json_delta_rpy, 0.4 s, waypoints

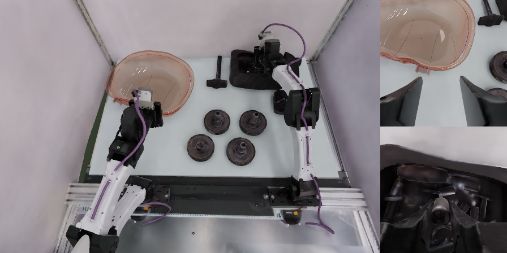R 671 -220 101, 86 11 -50, 12 -99 0, 24. L 280 254 258, 94 -11 -33, -12 -99 0, 56. Camera -156 64 950, 46 6 -88, 2 -100 -6

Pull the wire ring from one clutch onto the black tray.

{"right": {"position": {"x": 3.1, "y": -8.9, "z": -2.3}, "rotation": {"roll": 0.0, "pitch": -1.1, "yaw": -0.5}, "grip": 0.45}, "left": {"position": {"x": 0.0, "y": 0.0, "z": -0.1}, "grip": 0.64}}
